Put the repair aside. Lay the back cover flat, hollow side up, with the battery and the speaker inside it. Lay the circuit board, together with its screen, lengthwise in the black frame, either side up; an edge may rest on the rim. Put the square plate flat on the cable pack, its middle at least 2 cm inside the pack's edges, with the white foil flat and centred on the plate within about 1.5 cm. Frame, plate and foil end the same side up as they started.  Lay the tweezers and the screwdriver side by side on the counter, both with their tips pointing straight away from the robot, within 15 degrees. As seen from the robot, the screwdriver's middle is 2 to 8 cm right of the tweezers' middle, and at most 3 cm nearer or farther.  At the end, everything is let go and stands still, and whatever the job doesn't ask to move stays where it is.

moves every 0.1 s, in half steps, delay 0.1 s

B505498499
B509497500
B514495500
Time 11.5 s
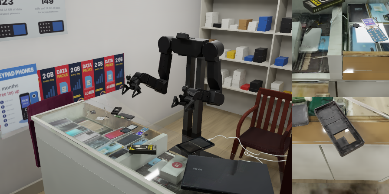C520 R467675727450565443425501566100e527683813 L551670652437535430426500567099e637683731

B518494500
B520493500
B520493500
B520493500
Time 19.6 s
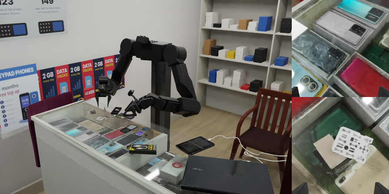C520 R431679683502589454401496488060e423668775 L468667631413549511515504599069e576667654

R637514478526424514500e391400372 L472530514508566533500
R624514487532430525500e393364327 L471528512509552543500
R607514491536436535500 L459518520515546553500
R604516488534442529500 L453494523525530555500e443496481
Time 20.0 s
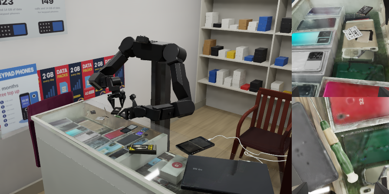C520 R457681680510597477419494442060e403647752 L464672639420527553558517579069e565663644

R610512480528446520500e531396302 L472480517515528551500e491448436
R574512488522464513500e538426365 L498510504496518517500
R540512488515474514500 L510520499499506493500
R513508494508490506500 L502508493
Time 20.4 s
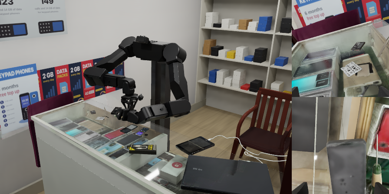C520 R476682678502600497443499418060e405629719 L458669643426501567564528571069e559661640

R505508496e507486481 L500508494e506492492
Re501486489 L500508494e506492492
R497498497 L505518493
L502508490
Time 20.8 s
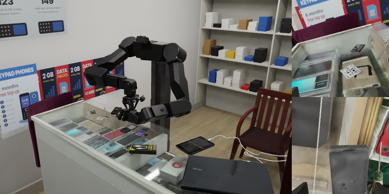C520 R477683678501600500445500416060e407626715 L459669643425500567564527572069e560660640

L500500494
L500498494
L499500496
hold
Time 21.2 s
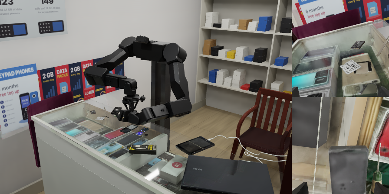C520 R477683677500600499446500416060e407626715 L459670642425501566564526572069e560660639

hold
hold
hold
R497514497500498500500
R496528493500496500500
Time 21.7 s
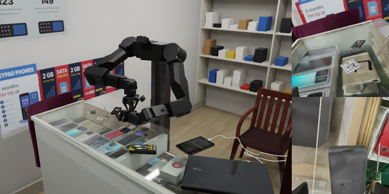C520 R477683677501600499446500416060e407625714 L459671642425501566564526572069e560660639

R493544492e505480482
R493550492501498502500e509476476
R487538498502496506500
R493528498
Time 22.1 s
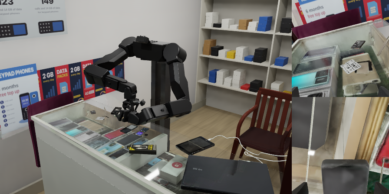C520 R476690676501600500448500415060e408623711 L459670642425501566564526572069e560660639

R500518503e504488489
R500508503e504484489
hold
hold
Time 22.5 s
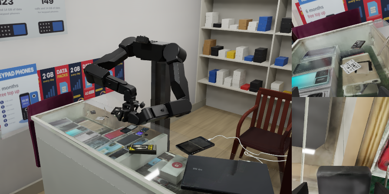C520 R476693676500600500448500415060e409621710 L459670642425501566564526572069e560660639

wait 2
R503508503
R503514503500502500500
R503518503e507486486
R503518503e508480482
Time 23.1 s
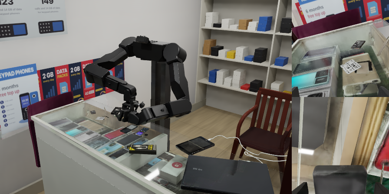C520 R476694675501600499447500415060e409620709 L459670642425501566564526572069e560660639

R497512503
R496508498
R497510503
R498512501e505486488
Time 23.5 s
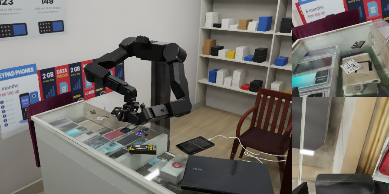C520 R477696676500600500448500415060e410618707 L459670642425501566564526572069e560660639

R498512501e505484488
R497512503
R494508500
R494510500
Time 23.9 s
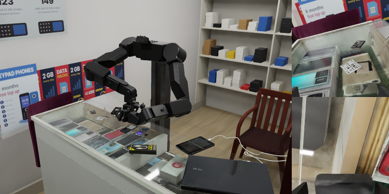C520 R477696676500600499448500415060e411616706 L459670642425501566564526572069e560660639

R496510501
R496510501
R496510501
R496510501
R496510501501502502460
R494510500501502502460
R492510499501502502460
R492508499501502502460
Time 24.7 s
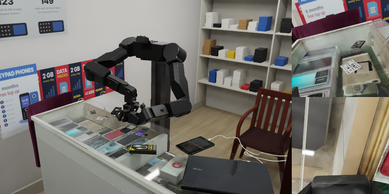C520 R477696676501600500448500415047e411616706 L459670642425501566564526572069e560660639

R492508499501502502460
R492494499
R492478499
R494444500
R499410496 Le508488488
